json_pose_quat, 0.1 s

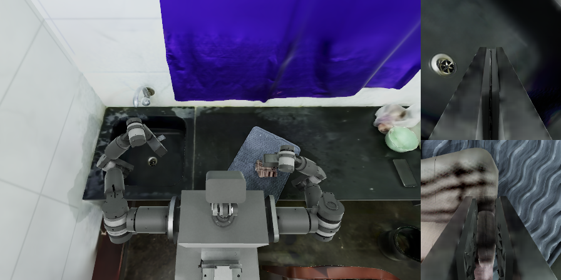R 316 -306 47, 12 -10 -99, -4 -100 9, 8. L 380 301 124, 8 -16 -98, -77 -64 4, 0. Camera -122 36 1208, 46 1 -89, 0 -100 -1
{"right": {"position": [0.316, -0.306, 0.047], "rotation": [0.047, 0.997, -0.015, 0.063], "gripper": 0.008}, "left": {"position": [0.380, 0.301, 0.124], "rotation": [0.057, 0.903, -0.420, 0.069], "gripper": 0.000}}

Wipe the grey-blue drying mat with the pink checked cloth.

{"right": {"position": [0.305, -0.297, 0.048], "rotation": [0.048, 0.998, -0.014, 0.050], "gripper": 0.000}, "left": {"position": [0.381, 0.291, 0.127], "rotation": [0.057, 0.890, -0.448, 0.071]}}
